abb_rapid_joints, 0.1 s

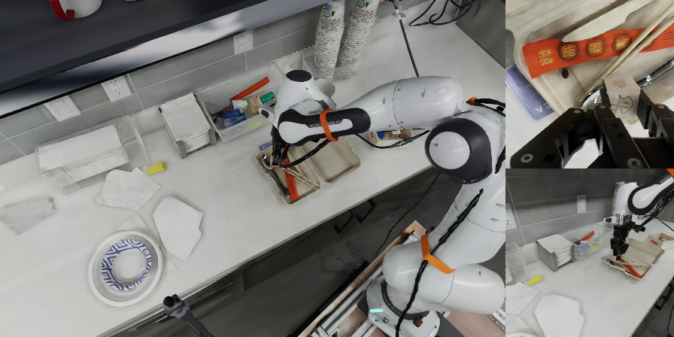R joints -57 31 53 -118 -15 131 -50, 559 -22 56, -8 24 -97, -79 58 21, 30. Camera 173 421 1119, 34 -30 -89, -65 -76 1
MoveAbsJ [-57.1,31.1,52.6,-118.4,-15.1,131.0,-50.0], vmax, fine, tool0;
g_MoveTo 29.8;

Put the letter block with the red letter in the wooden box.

MoveAbsJ [-66.1,21.2,59.2,-119.5,-8.6,124.2,-56.1], vmax, fine, tool0;
g_MoveTo 0.0;
